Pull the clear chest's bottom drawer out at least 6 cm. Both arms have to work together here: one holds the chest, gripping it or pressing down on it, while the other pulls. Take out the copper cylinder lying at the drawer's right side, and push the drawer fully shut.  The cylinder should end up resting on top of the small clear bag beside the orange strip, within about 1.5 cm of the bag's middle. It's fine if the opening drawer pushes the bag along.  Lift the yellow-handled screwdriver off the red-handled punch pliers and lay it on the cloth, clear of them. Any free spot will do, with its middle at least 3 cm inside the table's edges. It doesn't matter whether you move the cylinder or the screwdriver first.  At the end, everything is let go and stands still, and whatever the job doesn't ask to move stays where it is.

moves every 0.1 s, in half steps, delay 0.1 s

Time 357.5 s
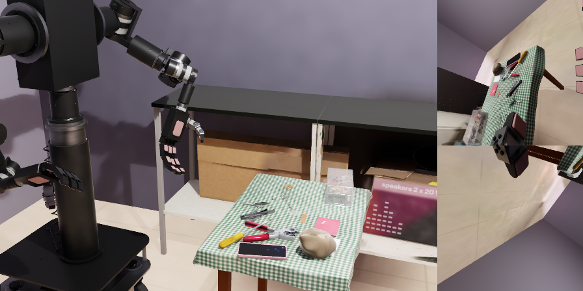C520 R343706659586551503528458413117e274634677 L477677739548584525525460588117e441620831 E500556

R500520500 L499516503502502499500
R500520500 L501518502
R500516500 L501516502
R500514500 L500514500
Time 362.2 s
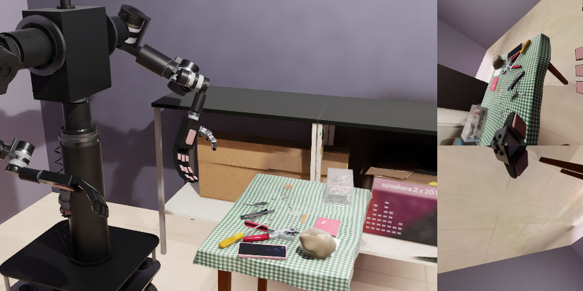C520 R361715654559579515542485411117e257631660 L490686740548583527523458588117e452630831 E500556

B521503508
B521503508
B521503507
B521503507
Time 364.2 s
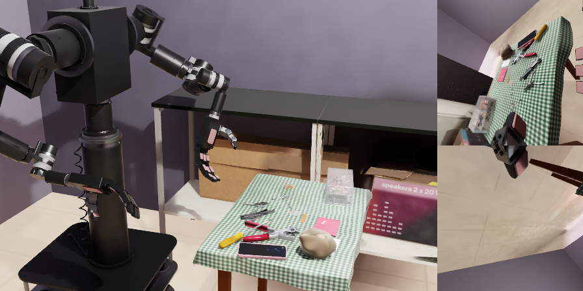C520 R391715650558579519548485413117e287631649 L515686744547583530518458589117e470630831 E500556

B522503508
B522503507
B522503507
B521503507
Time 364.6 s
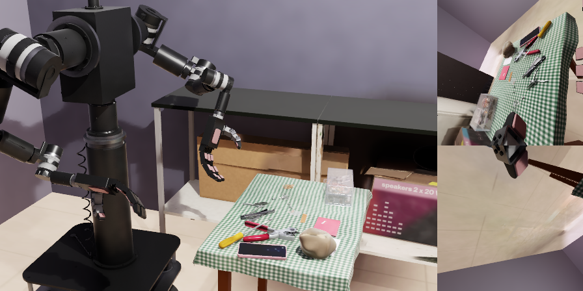C520 R396715649558579519549485414117e293631647 L519686745546583530517458589117e474630832 E500556

B521503507
B521503508
B521503508
B521503508
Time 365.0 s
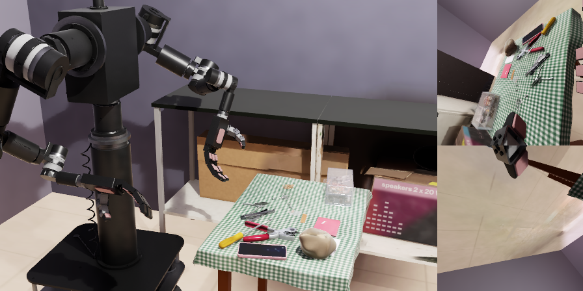C520 R402715649558579520550485415117e299631645 L524686746546583531516458589117e477630832 E500556

B521503508
B521503508
B521503508
B521503508
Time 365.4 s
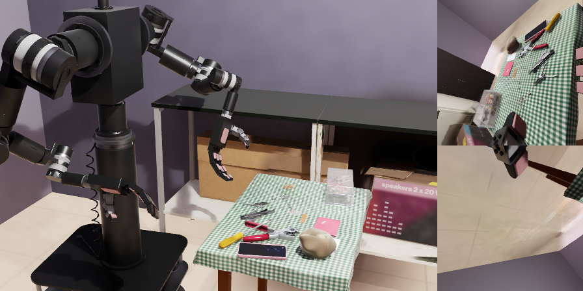C520 R408715648558579521551485415117e304631643 L529686747546583531514458590117e481630832 E500556

B521503507
B521503507
B521503507
B522503507
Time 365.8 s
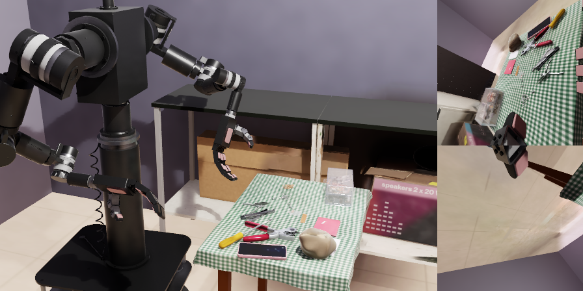C520 R414715648557579521552485416117e310631641 L533686748545583532513458590117e485630833 E500556

B522503508
B522502508
B521502508
B521502508
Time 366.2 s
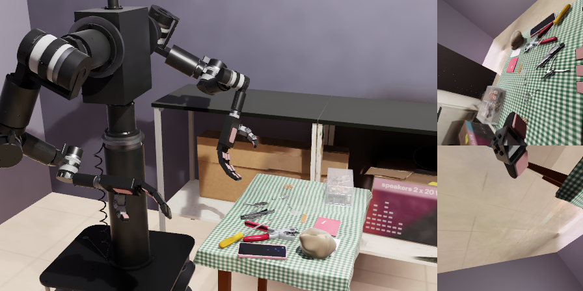C520 R419715647557579522553485416117e316631640 L537686749545583533512458590117e488630833 E500556

B521503508
B521503507
B521503508
B521503507
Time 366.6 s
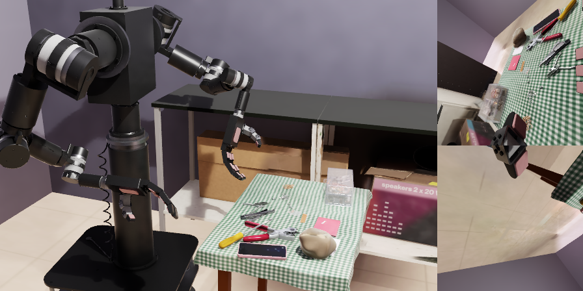C520 R425715647557579523554485417117e322631638 L542686750544583533511458590117e491630834 E500556

B521503507
B521503508
B522503508
B522503508
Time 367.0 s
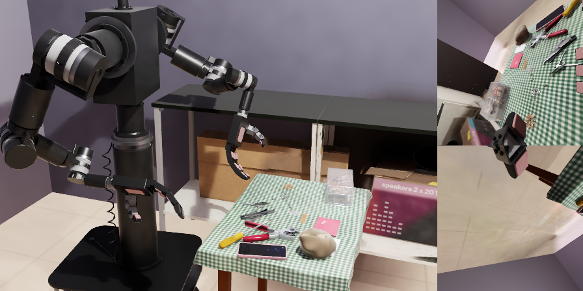C520 R432715647557579524555485418117e328631636 L547686751544583534510458590117e495630834 E500556

B522503508
B521503508
B521503507
B521503507
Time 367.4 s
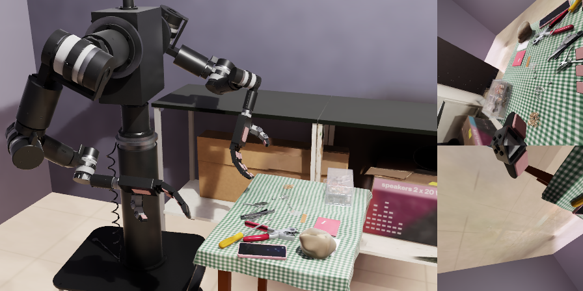C520 R437715646556579524556485419117e334631635 L551686752544583534509458590117e499630835 E500556

B521503507
B521503508
B521503508
B521503508
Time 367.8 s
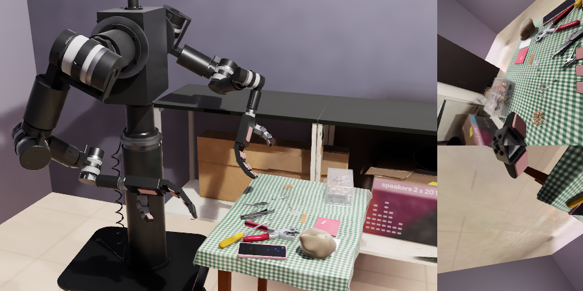C520 R444715646556579525557485419117e340631634 L556686754543583535508458591117e503630836 E500556

B522502508
B522502507
B522502507
B522503507
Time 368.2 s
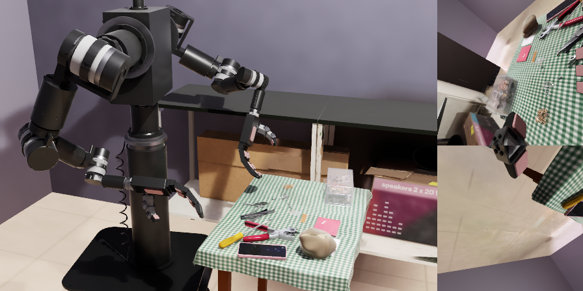C520 R449715646556579526558485420117e347631632 L561686755543583535507458591117e506630836 E500556

B521503508
B521503508
B521503508
B521503508
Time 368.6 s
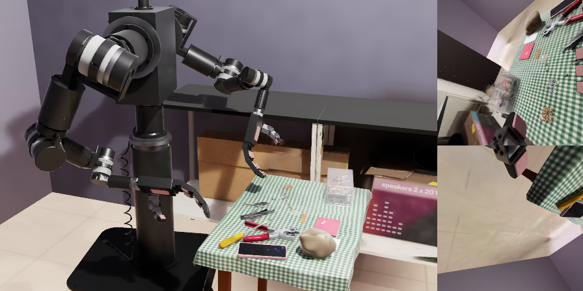C520 R455715646555579526559485421117e353631631 L565686756542583536506458591117e510630837 E500556

B521503508
B521503507
B521503507
B522503507
